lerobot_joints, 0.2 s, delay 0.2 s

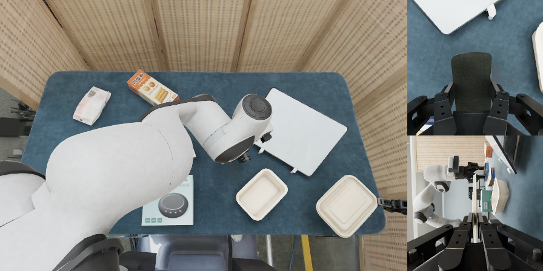R joints 69 -78 -122 -86 3 69 -77, 312 -584 139, 15 99 0, 0 0 -100, 6. L joints -18 26 -22 -116 16 139 -33, 470 -123 95, 1 2 -100, -88 -48 -2, 49. Camera 225 -23 839, 37 1 -93, 6 -100 1
{"right_j1.pos": 69.3, "right_j2.pos": -78.3, "right_j3.pos": -121.7, "right_j4.pos": -85.8, "right_j5.pos": 3.4, "right_j6.pos": 69.3, "right_j7.pos": -77.2, "right_grip.pos": 7, "left_j1.pos": -17.8, "left_j2.pos": 25.6, "left_j3.pos": -21.7, "left_j4.pos": -116.0, "left_j5.pos": 16.0, "left_j6.pos": 138.7, "left_j7.pos": -33.5, "left_grip.pos": 58}

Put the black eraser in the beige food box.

{"right_j1.pos": 69.3, "right_j2.pos": -78.3, "right_j3.pos": -121.7, "right_j4.pos": -85.8, "right_j5.pos": 3.4, "right_j6.pos": 69.3, "right_j7.pos": -77.2, "right_grip.pos": 0, "left_j1.pos": -22.7, "left_j2.pos": 24.0, "left_j3.pos": -22.7, "left_j4.pos": -118.7, "left_j5.pos": 13.8, "left_j6.pos": 139.7, "left_j7.pos": -44.5, "left_grip.pos": 46}
